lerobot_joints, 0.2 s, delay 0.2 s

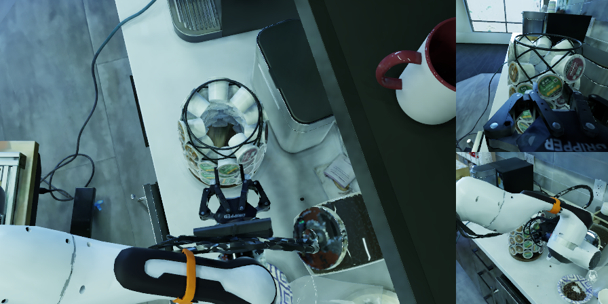R joints -8 36 -4 -91 70 82 46, 630 141 213, -14 96 -23, 99 15 3, 48. Camera 628 -86 1157, 0 27 -96, 100 0 0
{"j1.pos": -7.7, "j2.pos": 35.6, "j3.pos": -4.3, "j4.pos": -90.7, "j5.pos": 69.7, "j6.pos": 82.1, "j7.pos": 46.0, "grip.pos": 53}

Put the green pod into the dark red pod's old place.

{"j1.pos": -7.8, "j2.pos": 41.1, "j3.pos": -3.7, "j4.pos": -82.0, "j5.pos": 67.6, "j6.pos": 77.4, "j7.pos": 49.8, "grip.pos": 42}
